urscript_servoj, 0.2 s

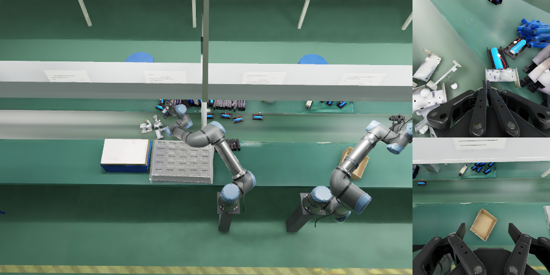R joints -133 -78 -84 -88 109 -40, 307 -655 510, 46 1 -89, 0 -100 -1, 87. L joints -51 -149 -68 -14 100 -13, 764 818 6, 37 51 -78, 81 -58 0, 2. Camera -759 472 2286, 50 0 -87, 1 -100 1
servoj([-2.3189, -1.3553, -1.4628, -1.5363, 1.9030, -0.6950]) # right
rq_move(1) # right
servoj([-0.8875, -2.6026, -1.1920, -0.2515, 1.7387, -0.2197]) # left
rq_move(249) # left

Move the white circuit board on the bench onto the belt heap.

servoj([-0.8876, -2.5889, -1.2070, -0.2502, 1.7386, -0.2199]) # left
rq_move(254) # left
